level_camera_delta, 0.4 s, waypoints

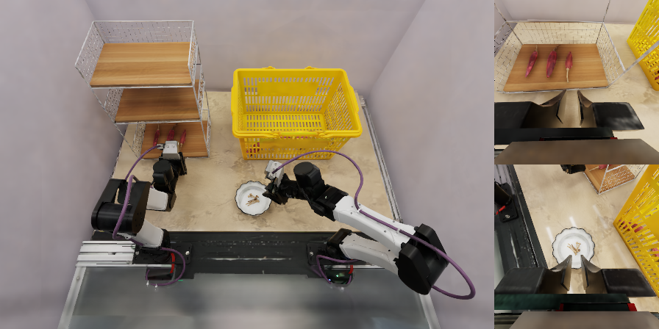R 75 832 353, -81 49 33, 38 1 92, 22. L -261 894 523, 2 27 96, 100 -4 -1, 22. Camera 957, 1 88 48, 100 -1 0

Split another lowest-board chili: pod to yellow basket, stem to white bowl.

R500500500500500500499 L484507505507498502499
